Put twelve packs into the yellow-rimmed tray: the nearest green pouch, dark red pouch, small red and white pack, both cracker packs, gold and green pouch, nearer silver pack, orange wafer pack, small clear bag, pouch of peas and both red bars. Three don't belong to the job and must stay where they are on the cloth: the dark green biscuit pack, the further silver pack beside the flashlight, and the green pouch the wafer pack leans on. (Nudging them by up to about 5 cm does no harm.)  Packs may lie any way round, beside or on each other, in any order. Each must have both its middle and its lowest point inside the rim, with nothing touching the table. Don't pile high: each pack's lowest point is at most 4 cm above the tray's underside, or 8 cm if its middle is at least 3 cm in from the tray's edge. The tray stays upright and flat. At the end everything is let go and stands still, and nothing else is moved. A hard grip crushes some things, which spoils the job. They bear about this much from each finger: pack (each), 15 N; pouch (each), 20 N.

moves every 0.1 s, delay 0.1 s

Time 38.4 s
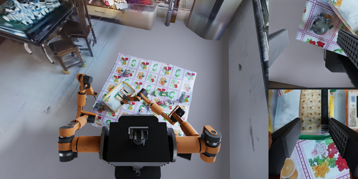C561 R450833404455581538567502574042e557779337 L391805393499600498600501501072e387778342

R461487496505503503500e476492497
R478492497504501502500e486495498
R492496499e496499499
hold
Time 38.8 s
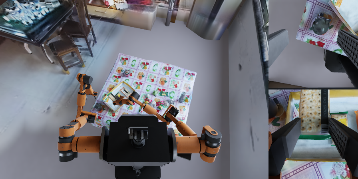C561 R440829403454577544569500572042e549776336 L391805393499600498600501501072e387778342

hold
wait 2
R500506499
R500512499
R501515499499499500500
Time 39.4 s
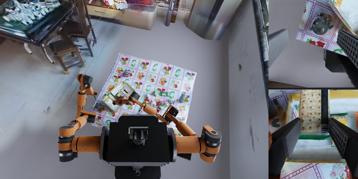C561 R439832403453577544569500573042e549776335 L391805393499600498600501501072e387778342

R500514499
R500509500
R500509500
R500512500
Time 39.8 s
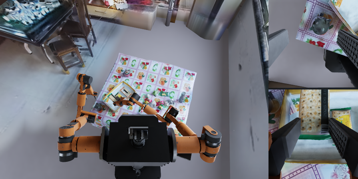C561 R440836403453577544569500573042e549777334 L391805393499600498600501501072e387778342

R500515499
R500515499
R500509499
R500508499e495503493
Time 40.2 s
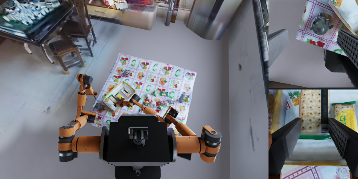C561 R440841403453577544569500573042e549779332 L391805393499600498600501501072e387778342

R500512500e495503491
R500515499
R500514499
R500508500
